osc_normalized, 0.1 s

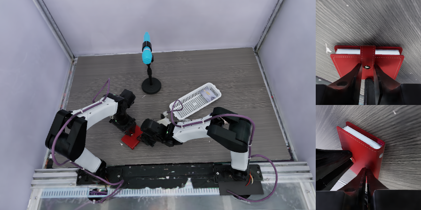R 169 127 32, 43 51 -74, -46 -58 -67, 0. L 198 175 33, 1 5 -100, 77 -64 -3, 20. Camera -196 -2 953, 51 4 -86, -1 -100 -5

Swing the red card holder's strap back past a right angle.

[0.007, 0.003, -0.031, 0.000, 0.000, 0.000, 1.00, -0.004, 0.004, -0.013, 0.000, 0.000, 0.000, 0.64]
